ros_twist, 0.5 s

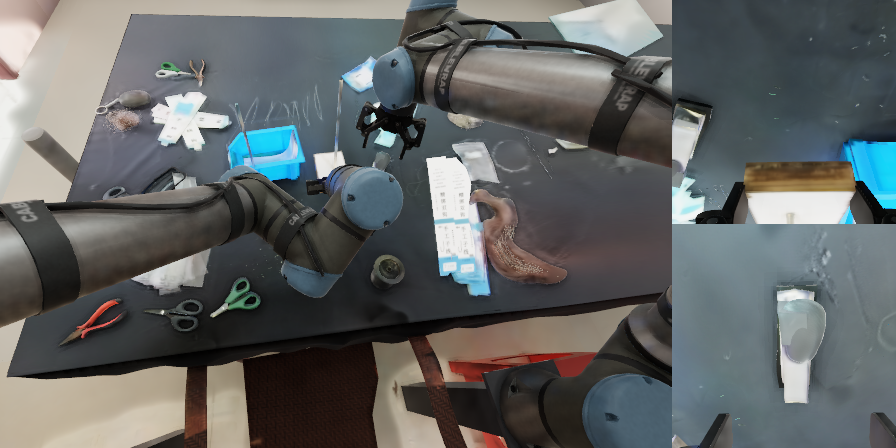R 583 -256 120, -19 10 -98, -48 -88 1, 87. L 507 -125 119, 63 0 -78, 0 100 0, 69. Camera 124 -17 656, 45 -15 -88, -17 -98 8

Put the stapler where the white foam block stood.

right_twist: {linear: {x: 0.000, y: 0.000, z: 0.000}, angular: {x: 0.00, y: 0.00, z: 0.00}}
right_gripper: {position: 0.088}
left_twist: {linear: {x: 0.001, y: 0.000, z: -0.057}, angular: {x: 0.00, y: 0.00, z: 0.00}}
left_gripper: {position: 0.058}
